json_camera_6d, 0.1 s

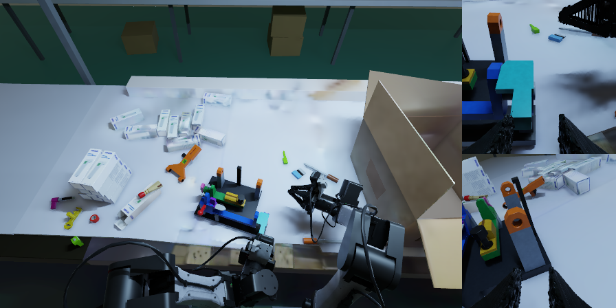R 221 131 847, -83 -30 48, 56 -46 68, 22. L 102 269 748, 35 -53 77, 93 28 -24, 35. Camera 872, -1 -62 -78
{"right": {"position": [0.221, 0.131, 0.847], "rotation": [-0.013, -0.834, -0.552, 0.565, -0.461, 0.684], "gripper": 0.022}, "left": {"position": [0.102, 0.269, 0.748], "rotation": [0.088, -0.804, -0.588, 0.931, 0.276, -0.238], "gripper": 0.035}}

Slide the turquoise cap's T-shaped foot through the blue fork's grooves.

{"right": {"position": [0.221, 0.131, 0.847], "rotation": [-0.012, -0.834, -0.552, 0.564, -0.461, 0.685], "gripper": 0.021}, "left": {"position": [0.089, 0.270, 0.747], "rotation": [0.095, -0.802, -0.590, 0.943, 0.262, -0.204], "gripper": 0.036}}
